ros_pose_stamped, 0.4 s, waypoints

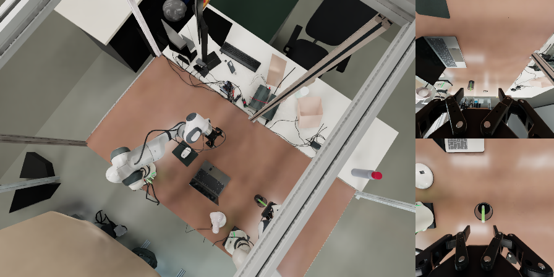R 384 -493 238, 1 -3 -100, 100 2 1, 62. L 569 142 354, 1 -65 -76, 100 2 0, 86. Camera 455 166 1528, 7 5 -100, 59 -81 0
right_pose: {position: {x: 0.3835, y: -0.4927, z: 0.2377}, orientation: {x: 0.701, y: 0.713, z: -0.008, w: 0.013}}
right_gripper: {position: 0.0621}
left_pose: {position: {x: 0.5688, y: 0.1421, z: 0.3541}, orientation: {x: 0.656, y: 0.672, z: -0.241, w: 0.246}}
left_gripper: {position: 0.0862}

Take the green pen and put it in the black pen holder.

right_pose: {position: {x: 0.3837, y: -0.4883, z: 0.2421}, orientation: {x: 0.698, y: 0.716, z: 0.001, w: -0.002}}
right_gripper: {position: 0.0868}
left_pose: {position: {x: 0.5685, y: 0.1422, z: 0.3543}, orientation: {x: 0.656, y: 0.672, z: -0.242, w: 0.246}}
left_gripper: {position: 0.0865}
